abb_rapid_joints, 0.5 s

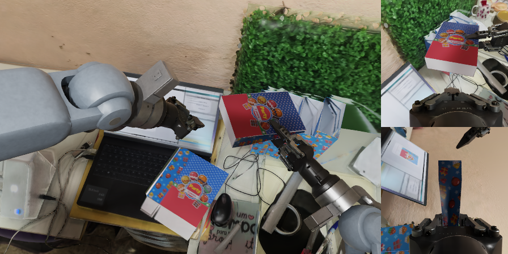R joints -67 67 29 117 -51 30 -20, 498 -74 274, 72 70 1, 6 -7 100, 29. L joints -94 -43 124 -121 -111 27 9, 448 91 314, 36 -49 -79, -81 -58 -1, 0. Camera 98 55 930, 48 9 -87, 18 -98 0
T_ROB_R: MoveAbsJ [-67.3,66.8,29.1,116.9,-50.9,30.4,-19.9], vmax, fine, tool0;
T_ROB_R: g_MoveTo 28.7;
T_ROB_L: MoveAbsJ [-93.5,-43.0,123.8,-121.4,-111.5,26.6,9.0], vmax, fine, tool0;
T_ROB_L: g_MoveTo 0.0;

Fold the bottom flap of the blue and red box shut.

T_ROB_R: MoveAbsJ [-55.2,61.0,15.4,129.5,-77.9,21.4,-41.1], vmax, fine, tool0;
T_ROB_R: g_MoveTo 0.0;
T_ROB_L: MoveAbsJ [-95.3,-43.1,132.7,-108.8,-93.8,23.3,31.4], vmax, fine, tool0;
